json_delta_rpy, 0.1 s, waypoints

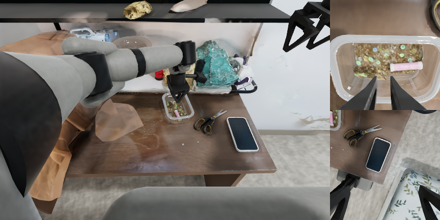R 477 -298 339, 13 14 -98, 35 -93 -9, 89. L 561 1 73, 0 -6 -100, -98 -21 1, 17. Base. Camera 62 58 527, 69 -1 -72, 0 -100 1

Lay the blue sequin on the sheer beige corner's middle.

{"right": {"position": {"x": 0.0, "y": 0.0, "z": 0.1}, "rotation": {"roll": 0.0, "pitch": -0.4, "yaw": -0.3}}, "left": {"position": {"x": 2.4, "y": -1.9, "z": -2.3}, "rotation": {"roll": 0.0, "pitch": 0.4, "yaw": 0.2}}, "base": {"forward": -0.2, "left": 0.5, "turn_left": 0.0}}
